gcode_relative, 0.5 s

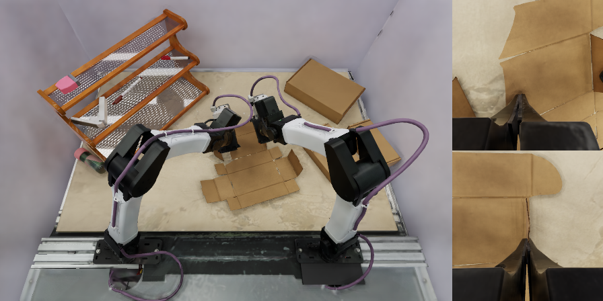R 401 -129 43, 59 10 -80, 31 -94 11, 1. L 370 -21 19, 53 -27 -80, 5 -94 35, 0. Camera -114 13 861, 48 -1 -88, 0 -100 1

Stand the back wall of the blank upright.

T1 G91 G1 X-1.2 Y3.3 Z0.3 A0.0 B0.3 C0.8 S0.0
T2 G91 G1 X-0.4 Y0.0 Z0.0 A-0.3 B-0.4 C-0.3 S0.0
